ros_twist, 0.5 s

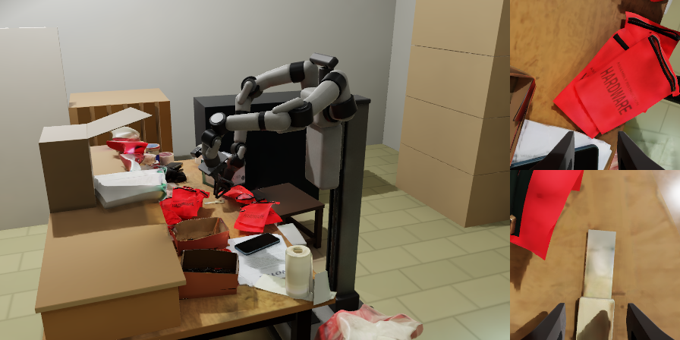R 408 -202 41, 48 -2 -88, -3 -100 0, 35. L 470 93 241, -34 -39 -86, -82 -32 47, 25. Camera 880 1717 880, -30 -89 -34, -95 32 0

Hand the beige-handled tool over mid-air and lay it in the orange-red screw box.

right_twist: {linear: {x: 0.005, y: 0.004, z: -0.017}, angular: {x: 0.00, y: -0.01, z: 0.03}}
right_gripper: {position: 0.035}
left_twist: {linear: {x: 0.000, y: 0.000, z: 0.000}, angular: {x: 0.00, y: 0.00, z: 0.00}}
left_gripper: {position: 0.026}
